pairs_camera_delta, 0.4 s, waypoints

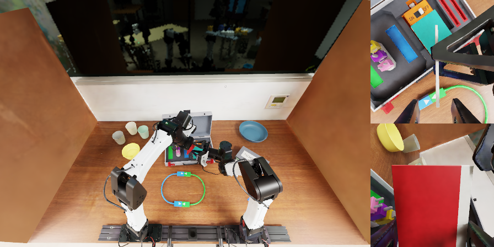R 45 137 823, -92 -24 31, 8 -89 -45, 53. L 9 114 762, 31 40 86, 85 30 -44, 28. Camera 878, -2 -68 -74

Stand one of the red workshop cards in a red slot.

R: position x=+0 y=-1 z=+0 rotation rx=-0.2 ry=-0.1 rz=+0.0 grip=-3 | L: position x=+9 y=+10 z=+19 rotation rx=+0.1 ry=+0.2 rz=+0.1 grip=-1
